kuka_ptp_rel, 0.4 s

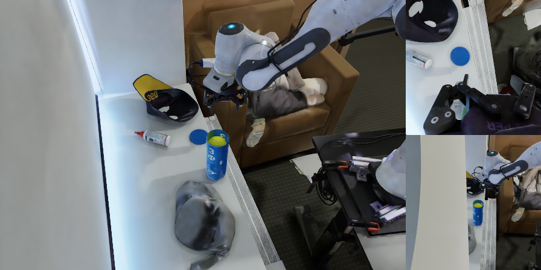R joints -31 24 6 -108 -7 133 -108, 569 -286 167, 0 -6 -100, -100 8 -1, 88. Camera 748 521 973, -8 -65 -75, -99 12 0

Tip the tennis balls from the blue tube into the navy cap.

PTP_REL {A1 -12.35, A2 1.37, A3 6.94, A4 -0.95, A5 29.50, A6 -6.32, A7 -7.46}
GRIP(87.2)
